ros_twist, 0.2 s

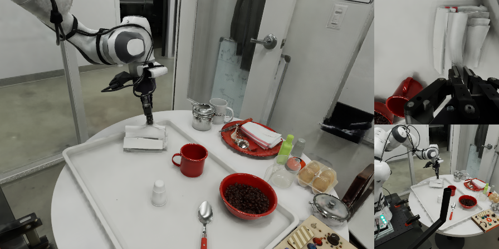R 655 280 117, 2 -20 -98, 63 76 -14, 9. Camera 179 -327 576, 64 57 -52, 70 -71 9

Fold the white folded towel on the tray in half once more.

twist: {linear: {x: 0.014, y: 0.013, z: -0.030}, angular: {x: 0.02, y: -0.02, z: 0.00}}
gripper: {position: 0.000}
